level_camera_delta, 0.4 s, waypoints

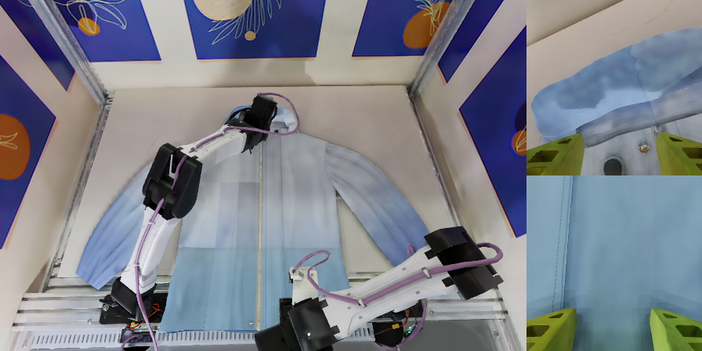R 79 779 101, -1 94 33, 100 0 2, 45. L -38 782 671, -4 62 78, 93 30 -19, 45. Camera 857, -1 86 51, 100 1 0

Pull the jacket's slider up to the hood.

R501499503502500499489 L498465493499510510500
